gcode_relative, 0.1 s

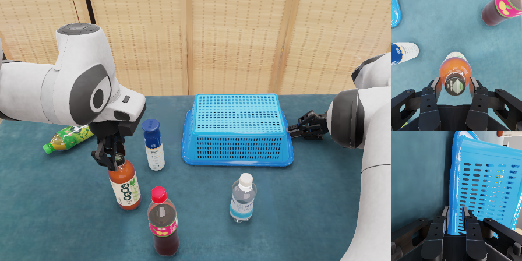R 666 -303 30, 4 89 -45, -6 45 89, 21. L 394 196 191, 0 0 -100, -99 15 0, 43. Camera -81 -26 756, 71 5 -70, 5 -100 -1

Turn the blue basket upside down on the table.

T1 G91 G1 X1.2 Y-7.0 Z4.9 A-0.1 B-0.1 C-0.1 S26.0
T2 G91 G1 X0.0 Y0.0 Z0.0 A-0.2 B0.0 C0.0 S2.8
